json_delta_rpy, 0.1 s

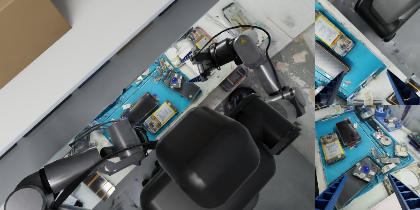R 279 -279 90, 35 66 -67, 88 -47 0, 87. L 185 73 140, -8 -8 -99, -71 71 0, 88. Camera 152 15 1051, 11 -10 -99, -69 -72 0

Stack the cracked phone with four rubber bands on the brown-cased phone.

{"right": {"grip": 0.85}, "left": {"position": {"x": 8.7, "y": 9.9, "z": -6.7}, "rotation": {"roll": -1.1, "pitch": -0.8, "yaw": -2.3}, "grip": 0.88}}
